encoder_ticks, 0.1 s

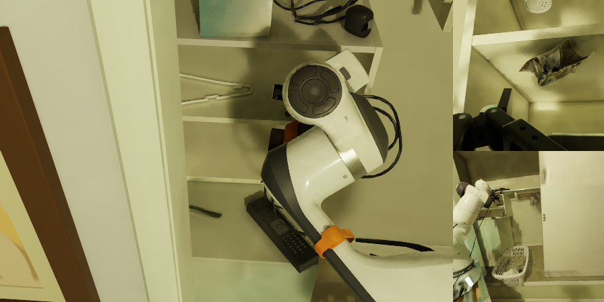R joints -10 33 92 -72 -67 114 42, 551 -518 1074, 44 -65 -62, 84 54 2, 87. Camera 126 136 1658, 52 -51 -69, -70 -72 1
1931,2420,3098,1227,1283,3350,2530,87

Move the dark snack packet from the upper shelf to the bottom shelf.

1942,2420,3094,1238,1293,3330,2514,88
